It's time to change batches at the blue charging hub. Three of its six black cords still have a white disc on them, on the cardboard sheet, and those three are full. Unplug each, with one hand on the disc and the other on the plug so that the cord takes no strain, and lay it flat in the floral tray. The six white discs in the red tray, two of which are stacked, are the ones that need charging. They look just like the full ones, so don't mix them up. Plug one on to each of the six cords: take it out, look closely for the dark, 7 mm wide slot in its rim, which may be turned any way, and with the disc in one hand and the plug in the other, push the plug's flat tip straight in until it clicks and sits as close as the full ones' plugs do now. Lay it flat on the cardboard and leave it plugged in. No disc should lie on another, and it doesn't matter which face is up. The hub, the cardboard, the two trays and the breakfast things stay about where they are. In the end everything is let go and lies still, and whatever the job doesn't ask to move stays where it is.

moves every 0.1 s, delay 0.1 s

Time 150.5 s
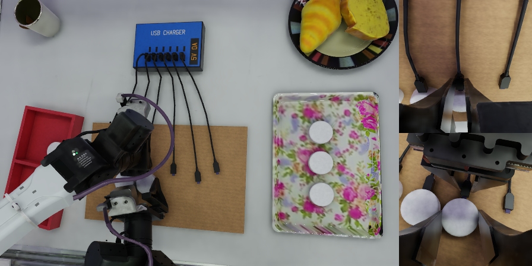C577 R432671245483538591598499519049 L432673256500598520600500497012

hold
R501500501 L499499497498500500490
R501499502500501500490 L499499495
R502499502 L499500493496500500490
R502499503 L499500492495500500490
R503499504501502500490 L499500489494500501490
R504498505 L498500486493501501490
R504498506501503500490 L498500483492501501490
R505497507501503500490 L498500480491501501490
R505497508501504500490 L498500479490502501490
R506497508501504500490 L498500477490502501490
R506497508501504500490 L498500478490502501490
R506497508501504500490 L498500479490502501490
R506497508501504500490 L498500479490502501490
R506498508501504500490 L498500479490502501490
R506498508501504500490 L498500482492502501490
R505497508501503500490 L498500483492501501490
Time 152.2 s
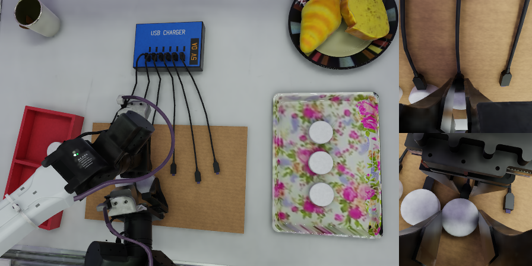C577 R432671245483538591598499519049 L432673254500598518600500496012

R505498507501503500490 L498500483492501501490
R505498507501503500490 L498500484492501501490
R505498507501503500490 L498500484492501501490
R505498507501503500490 L498500484492501501490
R505498507501503500490 L498500484493501501490
R505498507501503500490 L498500484493501501490
R504498506 L498500487494501501490
R504499505 L499500489495501501490
R503499504500502500490 L499500496498501501490
R502500502500501499490 L500500501500500500490
R501500501 L500499503501500500490
R501500500 L500499507502500500490
R500500500500500499490 L500499510504500500490
R500500499 L500499512505500500490
L500499513505500500490
L499498513505500501490
L500498511504500500490
L500499508503500500490
L500499507502500500490
L500499505
L500499505
L500499505
